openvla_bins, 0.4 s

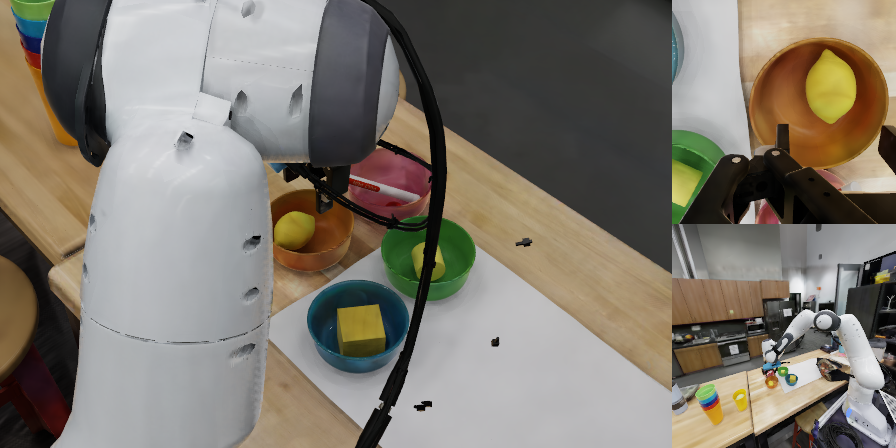R -36 -42 1252, 0 69 72, -61 -58 55, 67. Camera 965, 0 -70 -71

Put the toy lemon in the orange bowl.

124 115 92 127 128 128 255
